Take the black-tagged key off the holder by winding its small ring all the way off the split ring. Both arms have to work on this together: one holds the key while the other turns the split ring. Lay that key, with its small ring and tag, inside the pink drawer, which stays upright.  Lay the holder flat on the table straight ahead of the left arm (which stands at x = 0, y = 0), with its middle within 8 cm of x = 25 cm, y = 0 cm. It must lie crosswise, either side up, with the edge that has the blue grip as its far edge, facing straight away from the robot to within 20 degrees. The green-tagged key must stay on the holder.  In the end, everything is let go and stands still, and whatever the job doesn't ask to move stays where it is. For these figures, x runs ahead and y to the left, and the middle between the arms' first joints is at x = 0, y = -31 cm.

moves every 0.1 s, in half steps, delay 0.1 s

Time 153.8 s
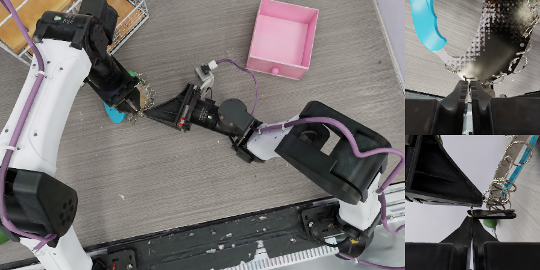C580 R470657290407502536502600499003 L462660294507599491576500565003

R488510471498476498498 L514508497498540506499
R488510469498478498498 L512508493498530504499
R488508471498482498498 L509508491498520504499
R488508473498484500498 L509508491498514504499
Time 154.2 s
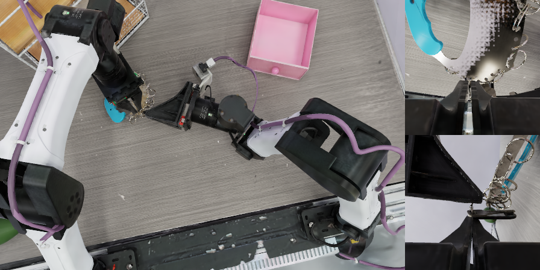C580 R470657290405502532502600499003 L463660294505599491585501553003

R488508475498486500498 L510508493498512504499
R488508477498488500498 L510508493498510504499
R490508477498488500498 L510508495498508504499
R490508479498488500498 L510508495498508504499
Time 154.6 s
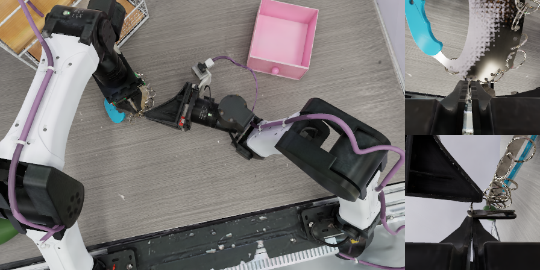C580 R469657289405502531502600499003 L463660294505599490586501551003

R490508479498490500498 L510508495500508504499
R491508481498490500498 L512508497500508504499
R491508481498492498498 L512508497500508504499
R493508480498492498498 L512508497500508504499
